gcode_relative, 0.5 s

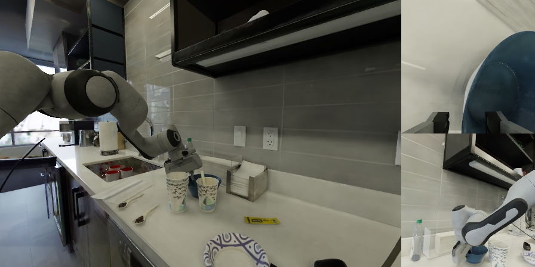R 708 162 57, 12 -39 -91, 30 -86 41, 34. Camera 170 -403 360, 74 66 -9, 67 -75 0

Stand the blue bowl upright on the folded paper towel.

G91 G1 X-0.1 Y0.2 Z-0.2 A0.0 B0.0 C0.0 S33.3
